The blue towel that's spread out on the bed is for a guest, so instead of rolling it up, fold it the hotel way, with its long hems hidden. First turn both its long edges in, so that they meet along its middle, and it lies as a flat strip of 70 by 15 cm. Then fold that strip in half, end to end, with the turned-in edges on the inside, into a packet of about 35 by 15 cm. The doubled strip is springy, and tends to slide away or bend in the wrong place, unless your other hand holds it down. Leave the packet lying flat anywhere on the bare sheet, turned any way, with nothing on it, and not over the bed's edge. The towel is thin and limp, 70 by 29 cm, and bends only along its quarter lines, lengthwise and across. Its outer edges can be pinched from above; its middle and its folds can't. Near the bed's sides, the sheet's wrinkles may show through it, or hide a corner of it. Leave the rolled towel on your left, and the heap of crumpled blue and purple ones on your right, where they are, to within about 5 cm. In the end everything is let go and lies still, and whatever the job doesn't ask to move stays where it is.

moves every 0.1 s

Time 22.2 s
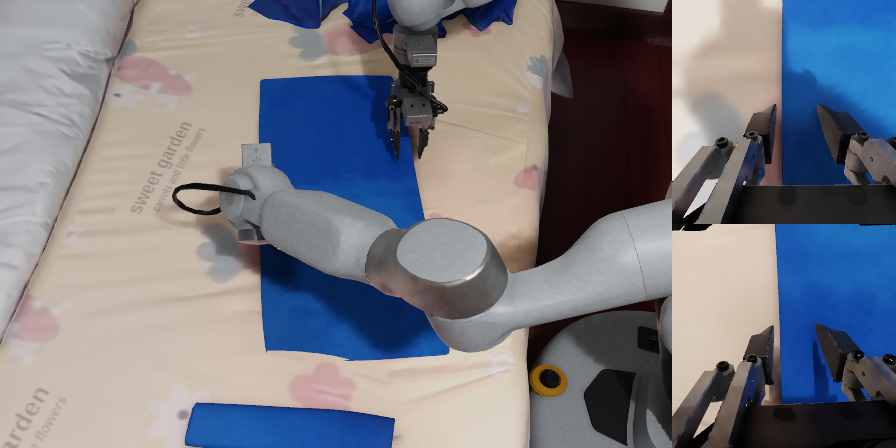C550 R541744497501596473400499494039e621637532 L475744458496581558600500507039e537652355

R502508500 L499506500
R502508500 L500506500
R502508500 L501507500
R502509500 L501507500
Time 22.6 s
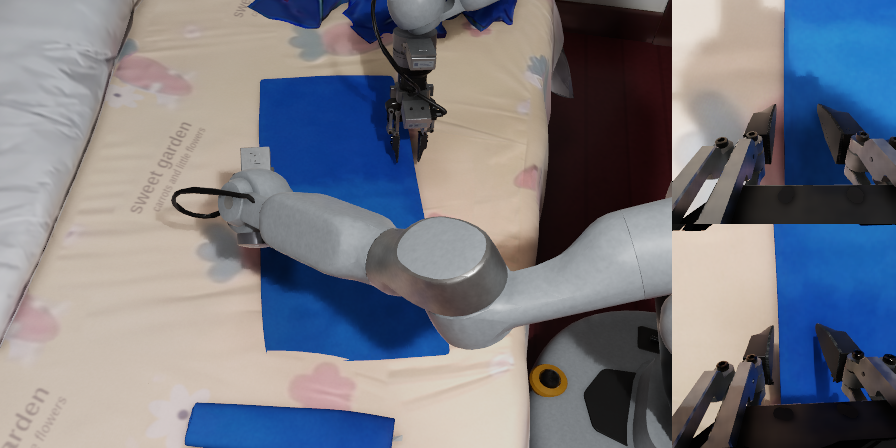C550 R540746497500596473400499494039e621638532 L475746459496581558600500507039e538652357

R503508500 L501507500
R503508500 L501507499
R502509500 L501507499
R503510500 L501507500
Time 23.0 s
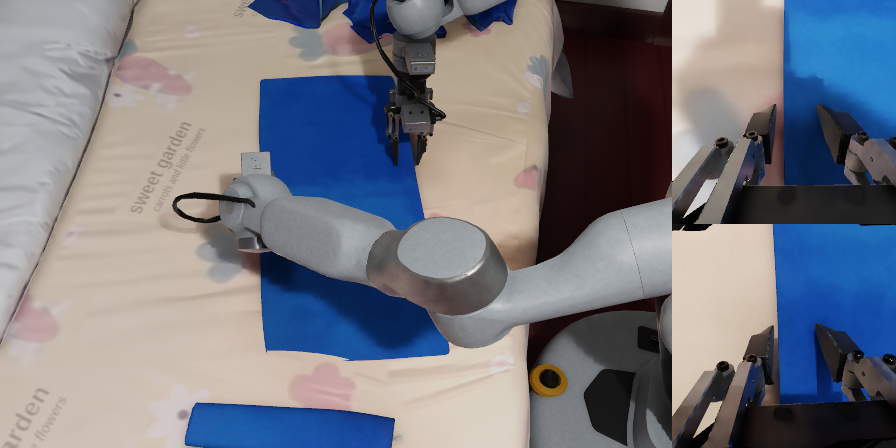C550 R540748497500596473400499494039e620639531 L475748458496581558600500507039e538653358

R503507500 L501505501
R503507500 L501505500
R502508500 L501507499
R503509500 L501509499
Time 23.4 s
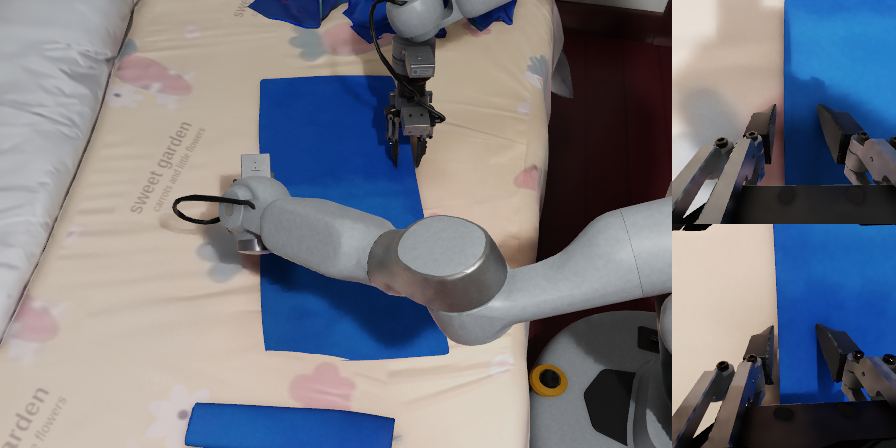C550 R540749497500596473400499494039e620639531 L474749459496581559600500507039e538654359

R500500500 L500500500
R500500500 L500500500500500500500
hold
hold
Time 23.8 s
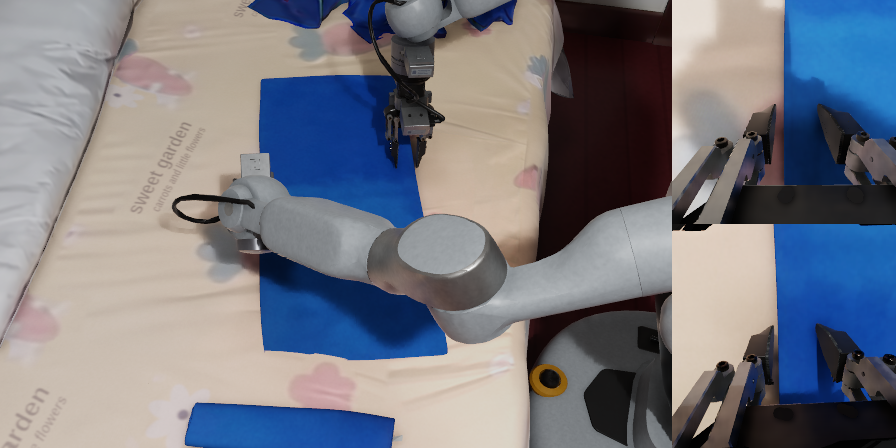C550 R540749497501596473400499494039e620639531 L474749459496581559600500507039e539654359

L500502499
R500501500500500501461 L500502499500500500460
R500501500500500501461 L500502499500500500460
R504502501500500499473 L499502498499500500473
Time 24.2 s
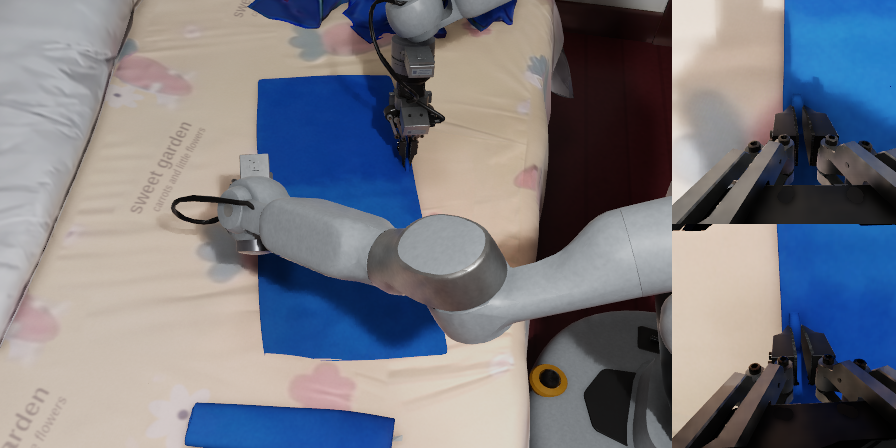C550 R540749497500596473400499494009e620639531 L474749459496580559600500507009e539654359

R501501500500500500492 L502502500500500500492
R500501500500500500492 L502501500500500500492
R500501500500500500492 L502501500500501500492
hold
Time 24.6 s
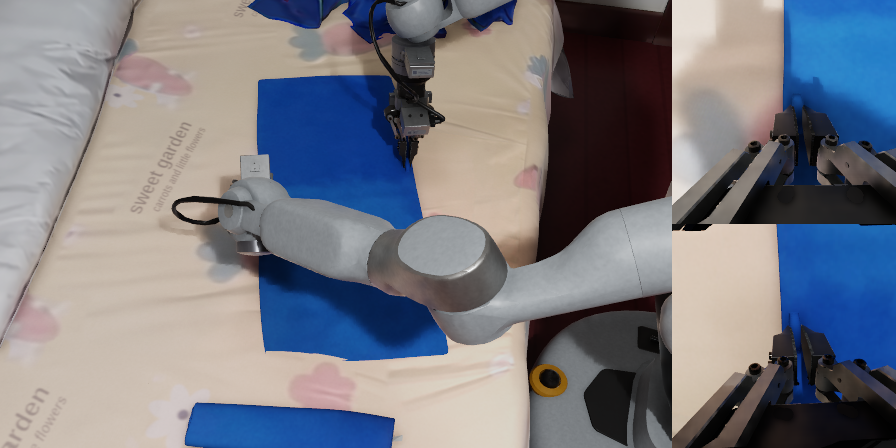C550 R540749497501596473400499494009e620639531 L474749459496580559600500507009e539654359

hold
L501502501
L501503502
L500500500
L500500500
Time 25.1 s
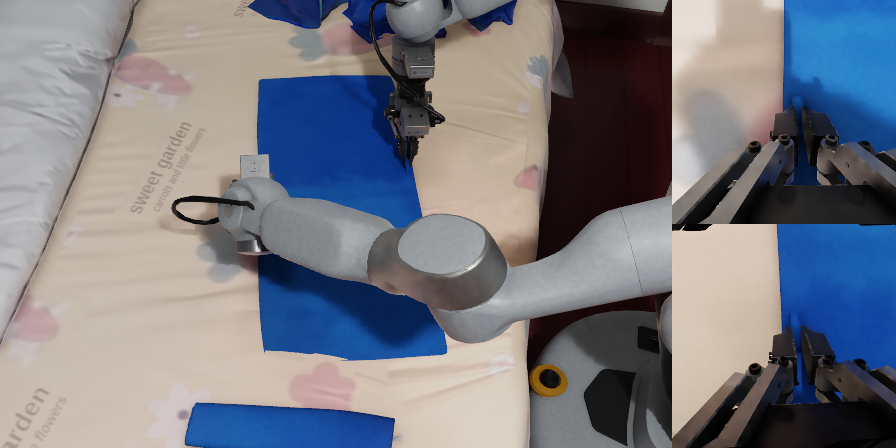C550 R540749497501596473400499494009e620639531 L474749459496580559600500507009e539654359

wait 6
R500490500 L500490500
R500480500 L501480500
R495469500 L503469502500500503491
R490463501 L503462503501500506492
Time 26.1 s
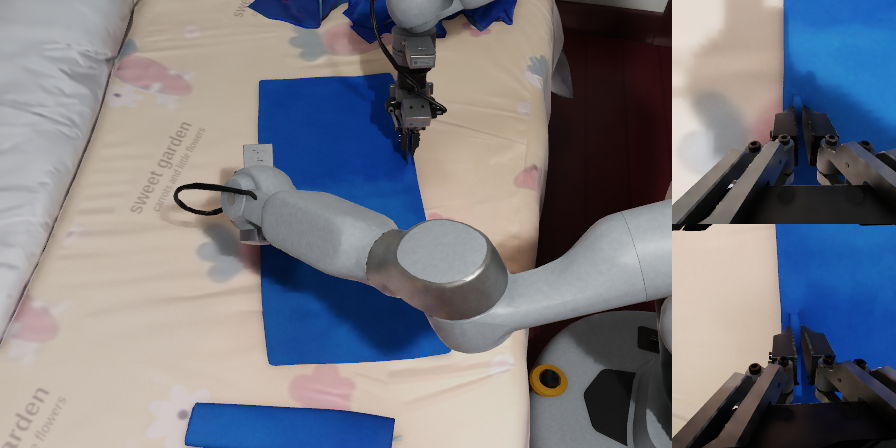C550 R541744496501596473400500493009e620637532 L475744458495581558600501507009e538652355

R482464501 L513462506501501507491
R477467501 L520465506501500508491
R471473500 L529470507501501509491
R467478500 L533474508501501509491
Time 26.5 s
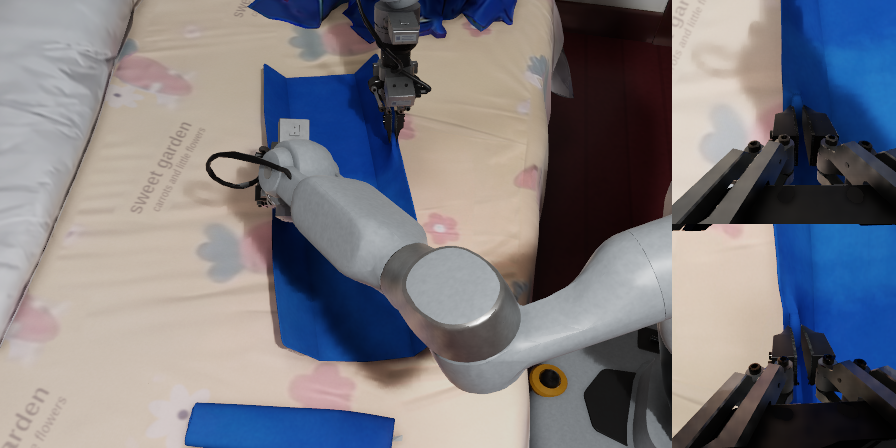C550 R531731496501596473400499493009e614633529 L483731459484580557599514508009e538648341

R464486499 L538484509500502510491
R463492500 L539491508500502511491
R464501500 L538500507501501509491
R465508501e466501471 L537507505501501508491
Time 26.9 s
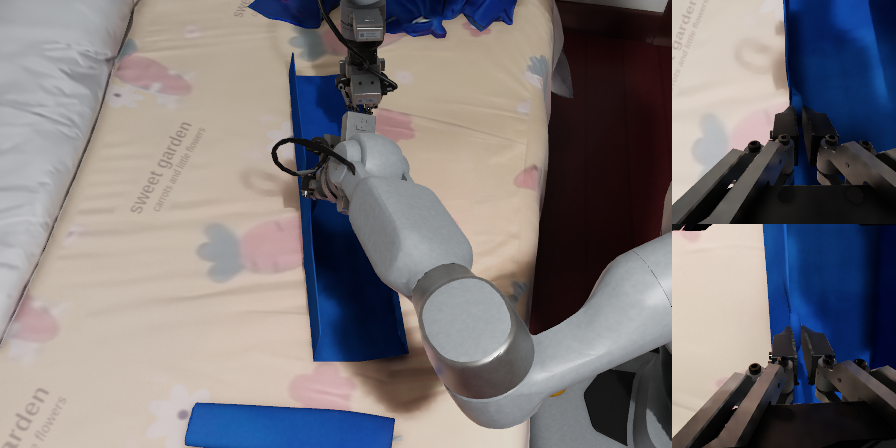C550 R516730494501596473400499493009e602633521 L497730461473577557596529506009e540651335

R480506501e479497482 L521504503500500505491e500498497
R487510505 L515508503500500503491e497495501
R486514505 L506509503501500504491
R487517502 L512514501500500503491
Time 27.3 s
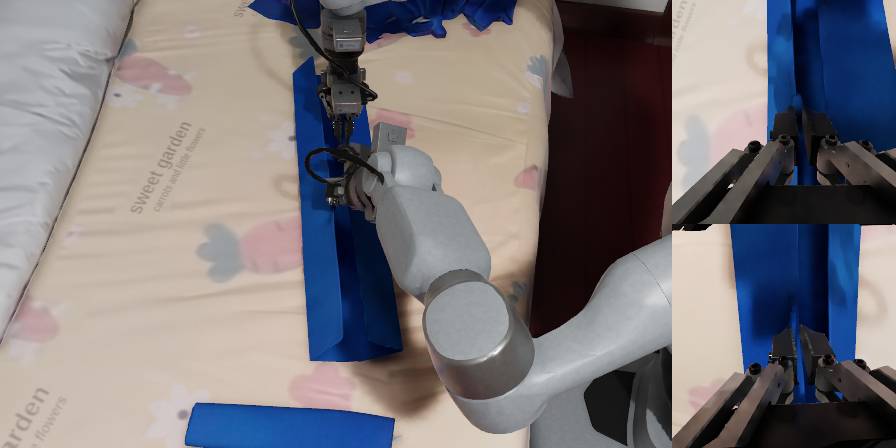C550 R509735494500596473400498493009e594635513 L504735461470576557594533506009e541653334

R495511503 L506508500
R498509504 L502506502e496493504
R499510504 L497508500e495491505
R500511502 L496509498
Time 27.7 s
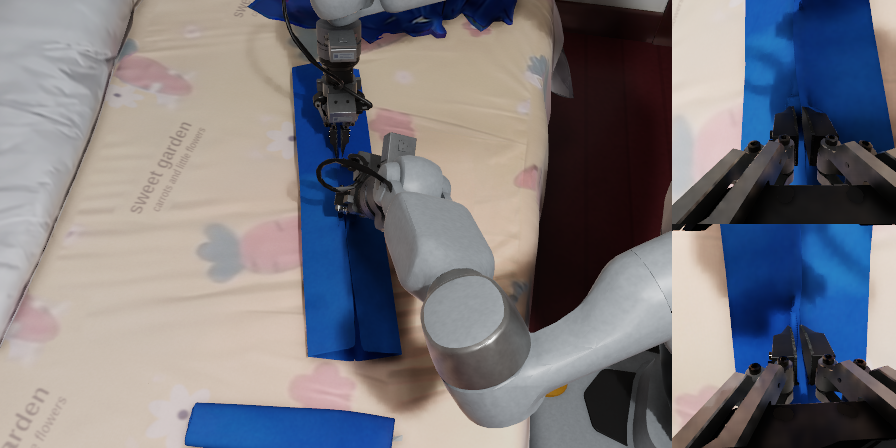C550 R508739494500596473400499493009e592637510 L507740462469576557594534505009e540652336

R500508503 L495506499
R500506504 L496504499
R500506503e496497496 L498505499e496493503
R500506503e496497496 L497505499e495491504
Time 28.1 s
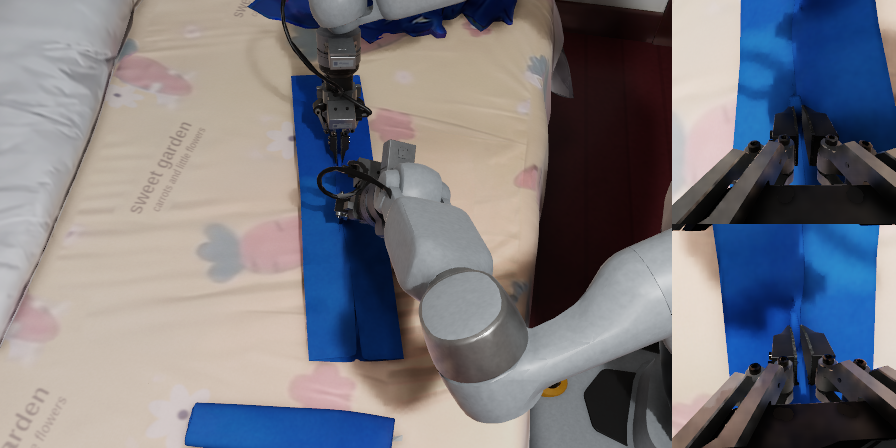C550 R508743494500596472400499494009e591639508 L507743461469576557594534506009e540652337

R500504505 L496503500
R498502504 L496502500
R499502503 L496501499
R500501503 L497500499
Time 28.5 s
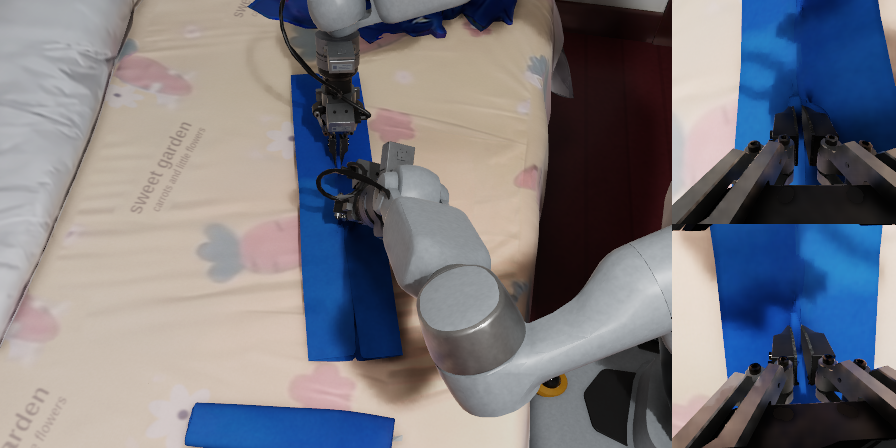C550 R508745494501596473400499493009e590639506 L506744462469576557594534506009e539651338

R500499503 L498500499
R500499503
R500499503 L498500499e498496501
R500499503 Le498496501
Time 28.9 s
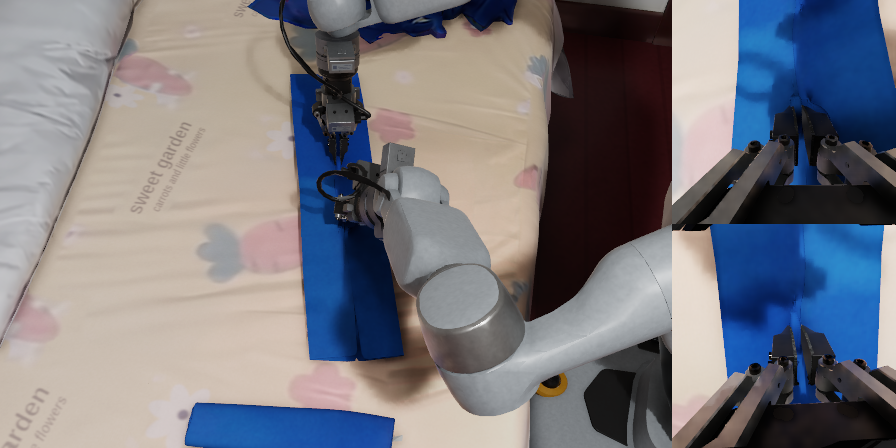C550 R508745494501596473400499493009e590639506 L507744462469576557594534506009e539651338

R500499502 L498499499
R500499502 L498499499
R500499502 L498499499
R500499502
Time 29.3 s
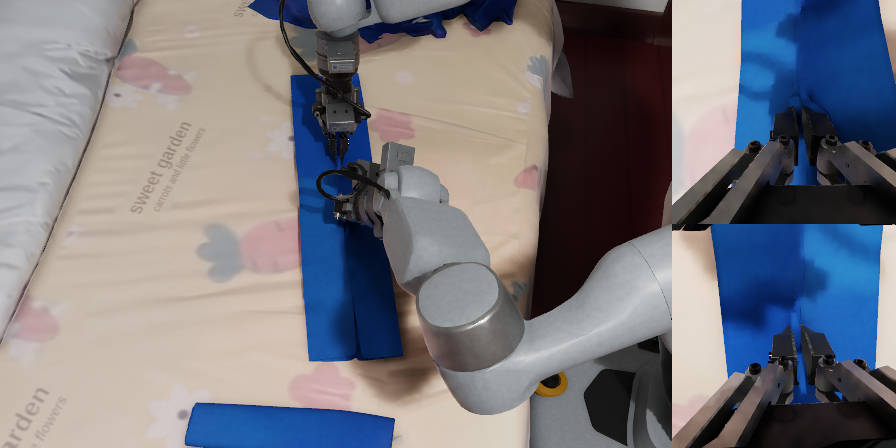C550 R508745494501596473400499493009e590639506 L506744462469576557594534506009e539651338

hold
hold
hold
hold
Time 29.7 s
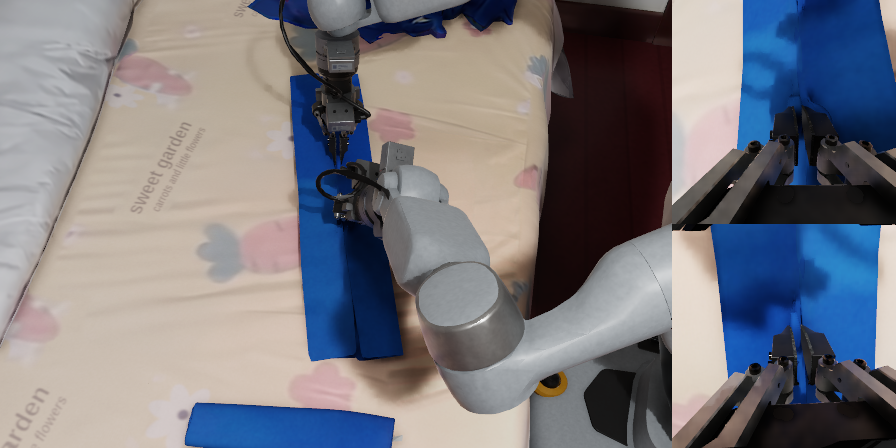C550 R507744494501596473400499493009e590639506 L506744462469576557594534506009e539650338

hold
hold
hold
R500500501500500500516 L500500500500500500516
R500499501500500500516 L500499500500500500515
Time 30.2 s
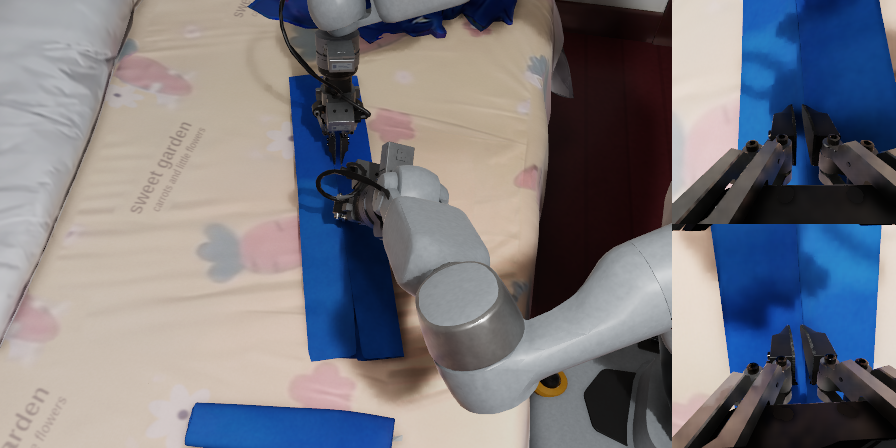C550 R508744495500596473400499494016e590639506 L506744461469576557594534506016e539650338

R500497501500500500522 L500497500500500500522
R500496495499499500514 L500493503501500500513
R500490502498507501508 L500492504501500498511e494487503
R499484511496514502500 L501493504501501497506e493485505
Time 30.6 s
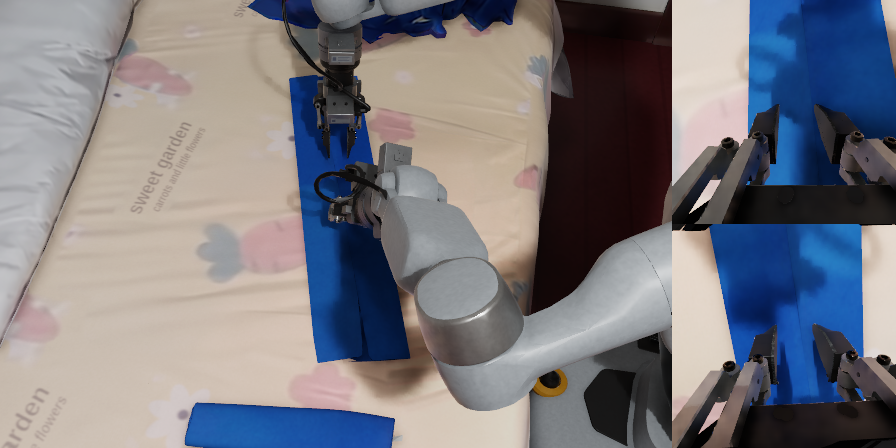C550 R508742499498596473400498502034e592637510 L506744460470577556595532506035e538648338

R498484519496516503500 L499493506501501498507
R496489518496516504500 L501496505501500497505
R497493518495516503500 L501495505502500496507
R498495520495516503500 L500494506502500496505e496489504
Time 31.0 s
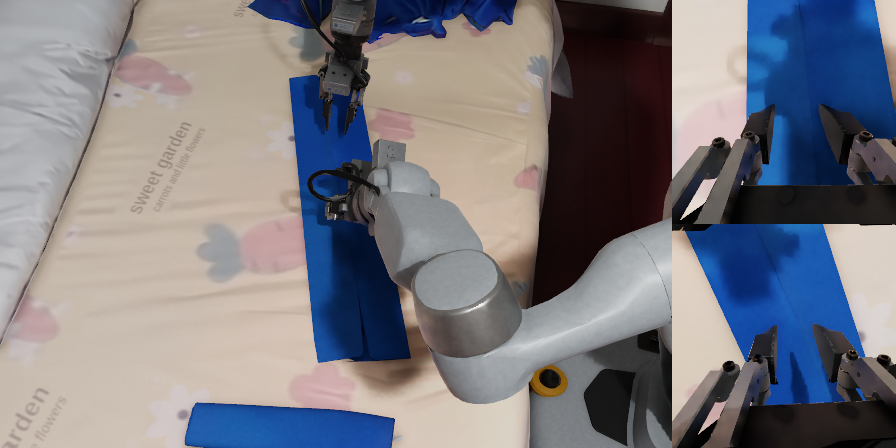C550 R507737510486594470404494527034e601636519 L507743460474578557596526507043e537646339

R499498521496516503500 L499494505501500497507e495488506
R500499521495516503500 L499494505501501497500
R498500520495516503500 L501495506501501496506
R498501522496517502500 L500496506501500497500
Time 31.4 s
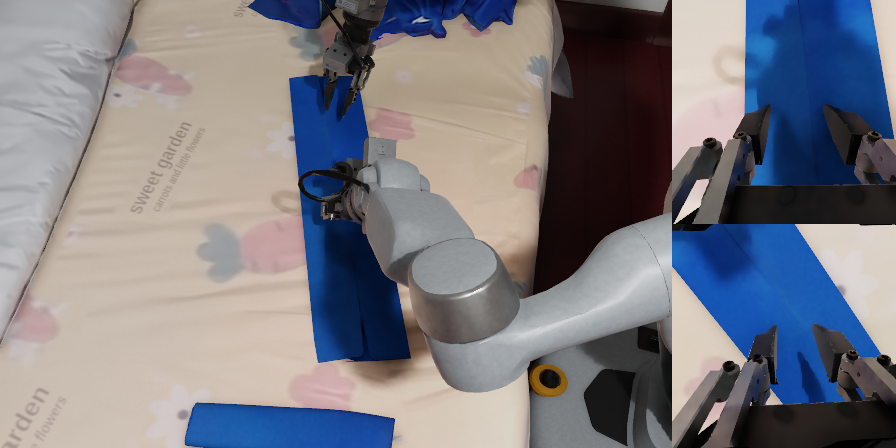C550 R506736522474592471414492551034e608637525 L507743460479580556598521507050e536642340

R498500521496517503500 L500495507501500497507
R498500521495516503500 L502495507501501496505e496491506
R499502521495516503505 L500495506501500496507e496489507
R498502523496517503505 L499496506501500497500
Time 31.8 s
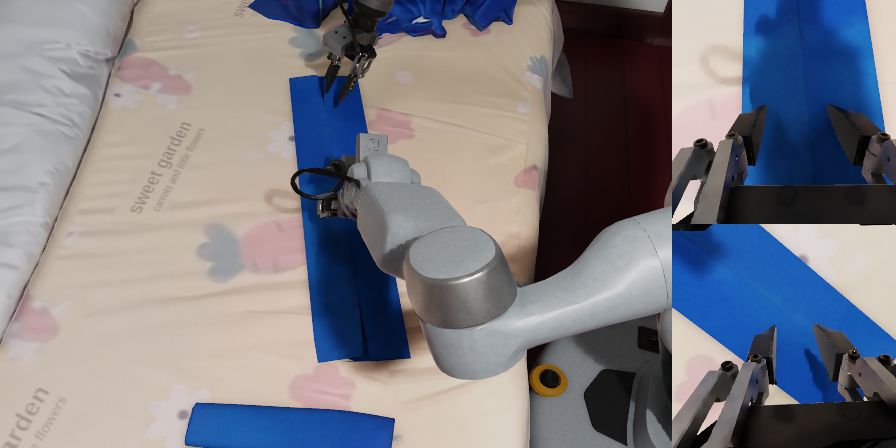C550 R506736533463589475431492572037e614638528 L507742461483581556599515507058e535640342

R499503523496517503500 L501497506501501497506
R497503521495516503500 L502496506502501497500
R498504521495516503500 L501496506502500497500
R498504525496517503500 L501497506501500496500e497493507
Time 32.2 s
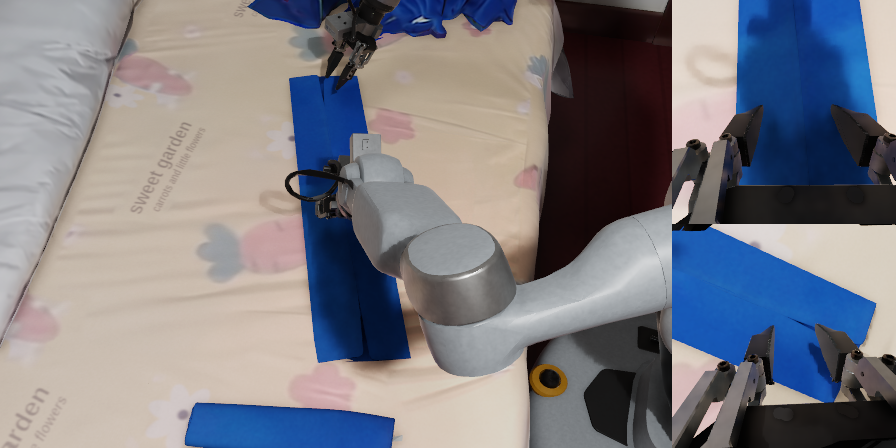C550 R505736544453586481451493587038e619641530 L508743461488582557599509507062e535640342

R499505525496517503500 L501497506501500496500e497492508
R497505523496517503500 L500496506501501497500
R499504512497510501500 L500497505
R499504510497508501500e503511497 L500497506501500499500
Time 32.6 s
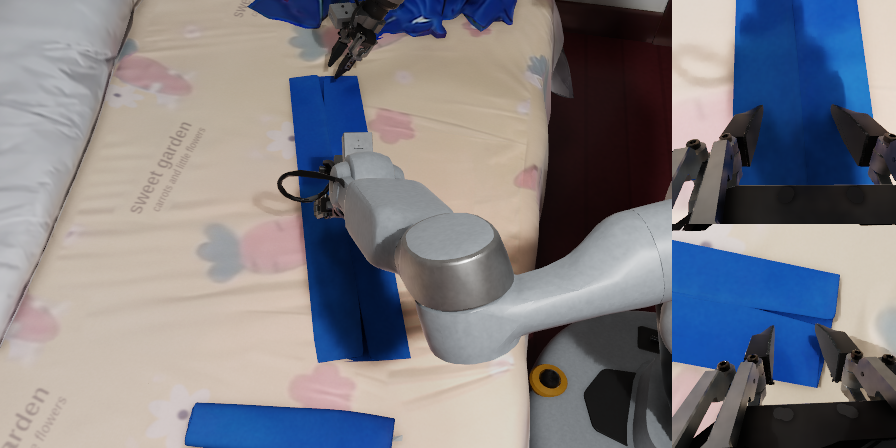C550 R505738554448585488470495595038e622644531 L508743462491582557600505507062e534638344

R497504511497510502500e503512497 L501496506501500498500
R497506511497510502500 L502497506
R498504504498506502500 L500496506501500499500
R498505503498505501500 L501497505e498493506
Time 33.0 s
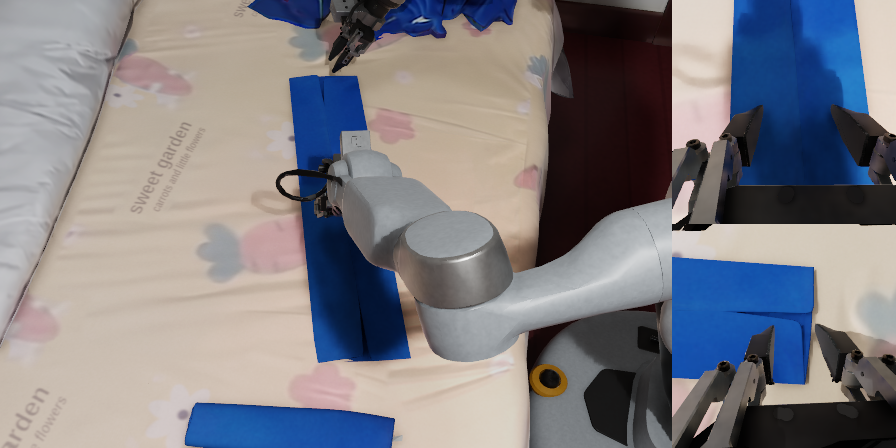C550 R505739560445583493482497598038e623647530 L508743463493582557600503508062e534638345

R498506501497505501500 L501498504501500498500e497492506
R498506502498505501500 L500498503
R498507500498504501500 L500499502
R497506498498503501500 L501498503501501499500
